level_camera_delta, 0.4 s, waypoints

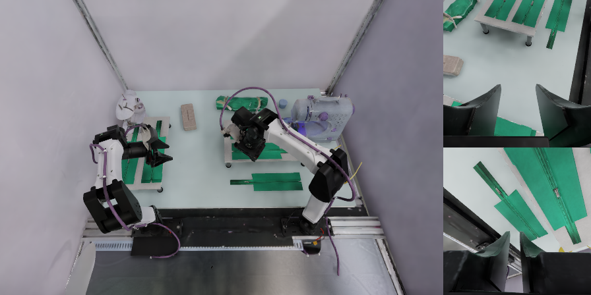R 112 783 422, -11 99 13, 54 -5 84, 16. L -228 746 430, 88 35 33, 35 -1 -94, 54. Camera 958, -2 86 51, 100 2 0

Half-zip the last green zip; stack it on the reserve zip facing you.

R483532477491454492500 L500500500500500500500
